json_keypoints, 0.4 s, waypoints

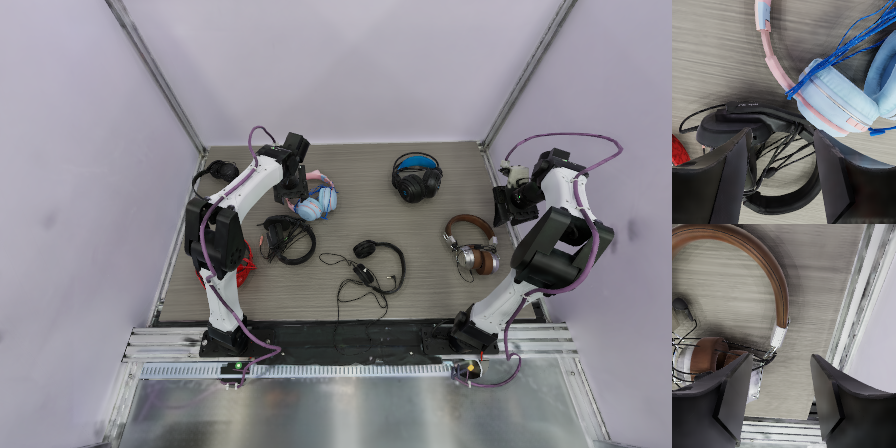R 318 -478 114, 26 3 -97, 8 -100 -1, 50. L 414 166 116, 39 12 -91, 16 -99 -6, 50. Camera -117 14 855, 51 2 -86, -1 -100 -2
{"right": {"points": [286.5, -482.0, 229.5, 315.0, -443.4, 114.2, 320.3, -512.9, 113.2]}, "left": {"points": [366.8, 151.9, 225.2, 419.2, 131.5, 113.6, 407.9, 200.3, 117.5]}}

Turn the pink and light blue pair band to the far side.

{"right": {"points": [286.6, -482.1, 229.8, 315.2, -443.5, 114.4, 320.4, -512.8, 113.5]}, "left": {"points": [422.3, 197.1, 192.2, 503.1, 169.9, 100.8, 491.2, 239.1, 96.7]}}
